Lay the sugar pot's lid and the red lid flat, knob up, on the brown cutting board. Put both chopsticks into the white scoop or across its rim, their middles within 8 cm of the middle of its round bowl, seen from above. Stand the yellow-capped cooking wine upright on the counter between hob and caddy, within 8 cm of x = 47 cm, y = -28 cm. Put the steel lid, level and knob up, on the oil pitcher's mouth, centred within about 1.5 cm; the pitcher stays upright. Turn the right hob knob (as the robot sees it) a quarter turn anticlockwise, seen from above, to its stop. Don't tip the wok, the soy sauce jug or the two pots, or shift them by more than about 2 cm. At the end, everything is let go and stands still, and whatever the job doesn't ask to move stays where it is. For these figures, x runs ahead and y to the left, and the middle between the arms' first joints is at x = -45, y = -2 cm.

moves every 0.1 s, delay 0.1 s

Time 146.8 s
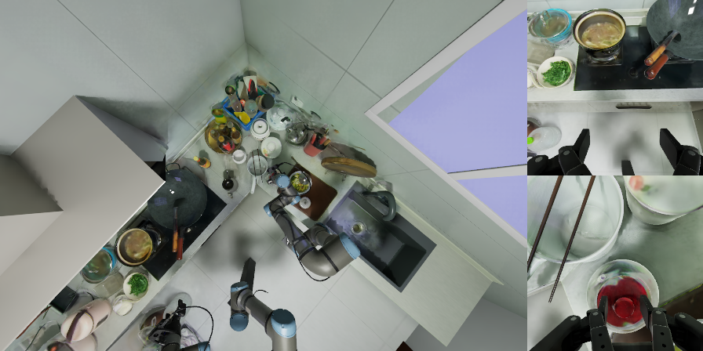C584 R524836280491598518588500547045 L387758101463588531566502575087

R500501500500500500460
R500501500500500500460
R500501499500500500469
R500501499500500500474
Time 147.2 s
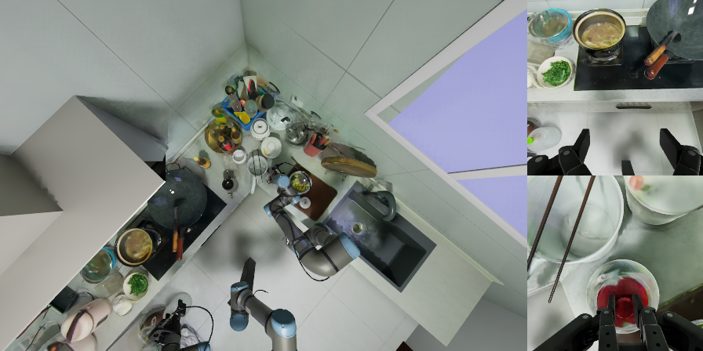C584 R524836280491598518588500547026 L387758101463588531566502575087

R500501499500500500474
R500501499500500500474
hold
hold
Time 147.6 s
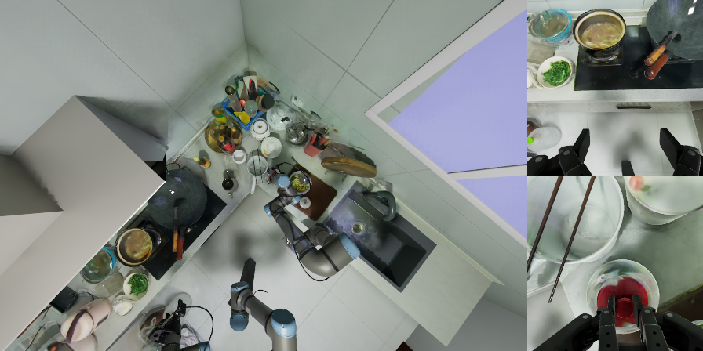C584 R524836280490598519588500547026 L387758101463588531566502575087

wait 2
R501498499
R501495499
R500491499
R499488501
R499486501
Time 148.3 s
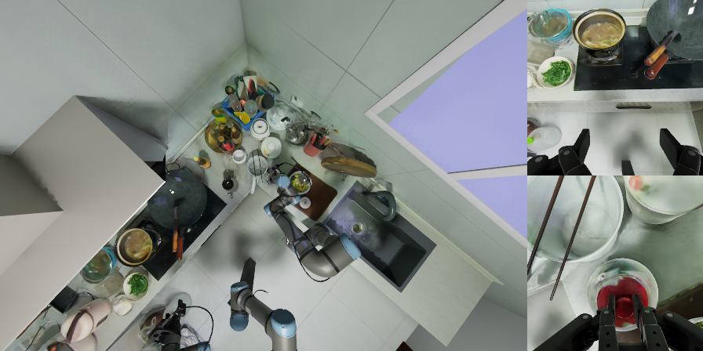C584 R524835279491598518588500547026 L387758101463588531566502575087

R500485501
R500483501
R500483501
R499483501
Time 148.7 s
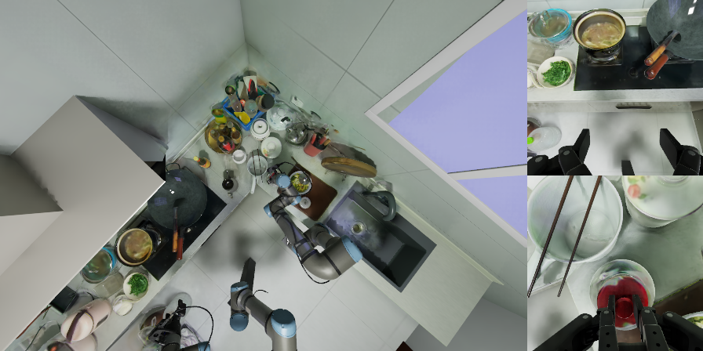C584 R524830279491598518588500547026 L387758101463588531566502575087

R499484501
R500489501
R500494500
hold
